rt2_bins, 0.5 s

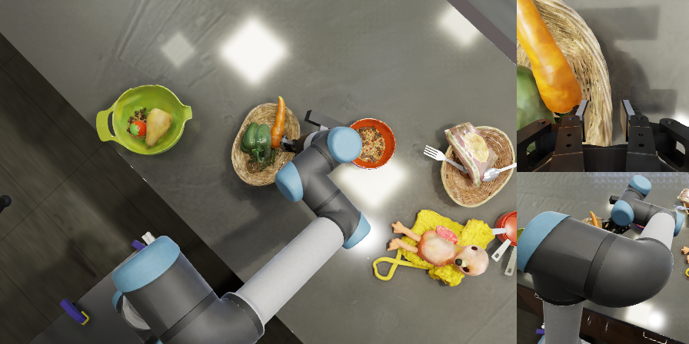R 551 145 47, -14 31 -94, 40 -85 -34, 29. Camera 333 63 1367, 9 8 -99, 69 -72 0

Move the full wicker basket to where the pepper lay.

0 129 127 128 128 127 128 255
